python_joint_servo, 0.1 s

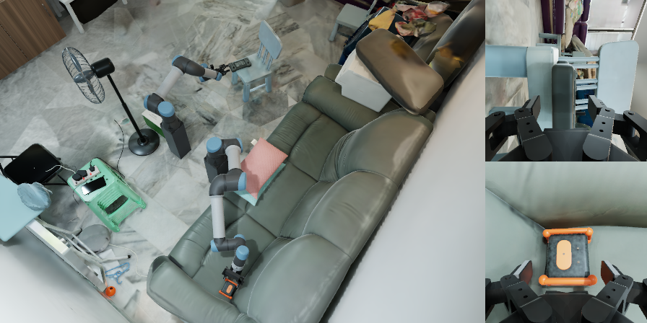R joints -315 -27 49 -143 -108 27, -634 -957 531, -57 -13 -81, -21 98 0, 85. L joints -171 -11 62 -51 122 90, 865 383 310, 92 -40 0, 0 0 100, 59. Camera -780 -1187 2771, 34 29 -89, 64 -77 0
right.servo_j([-5.499, -0.477, 0.862, -2.504, -1.886, 0.476])
right.gripper.move(0.085)
left.servo_j([-2.989, -0.190, 1.074, -0.890, 2.130, 1.569])
left.gripper.move(0.059)

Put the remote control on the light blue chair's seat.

left.servo_j([-2.987, -0.262, 1.123, -0.870, 2.131, 1.568])
